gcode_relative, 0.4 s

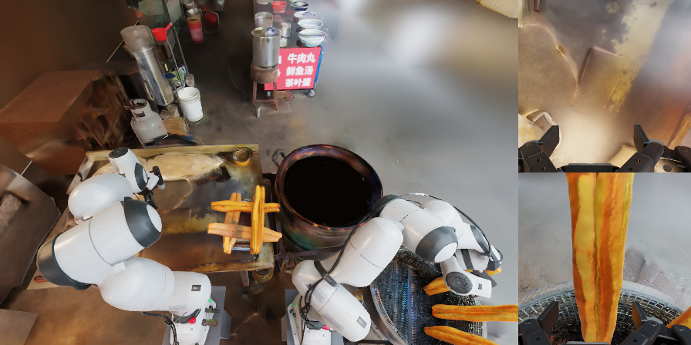R 146 -941 88, 22 -65 -73, -93 -36 4, 89. L 406 504 232, -1 1 -100, -85 -53 0, 90. Camera -120 -38 1156, 62 2 -78, 4 -100 0

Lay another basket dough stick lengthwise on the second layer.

T1 G91 G1 X2.0 Y-6.3 Z-7.1 A-0.3 B0.0 C0.1 S59.3
